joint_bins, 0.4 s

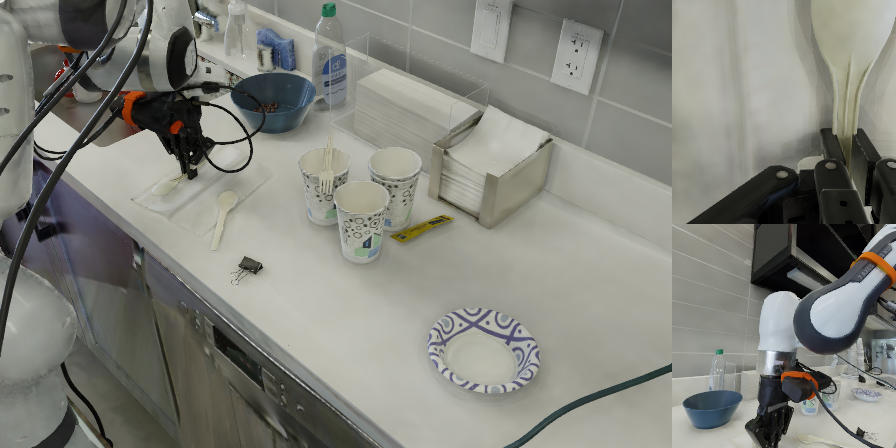R joints 12 20 23 -120 -12 139 33, 474 336 18, -1 0 -100, -20 98 0, 11. Camera -94 -645 782, 54 56 -63, 72 -70 -1

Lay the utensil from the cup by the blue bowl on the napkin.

123 115 131 128 137 117 118 103
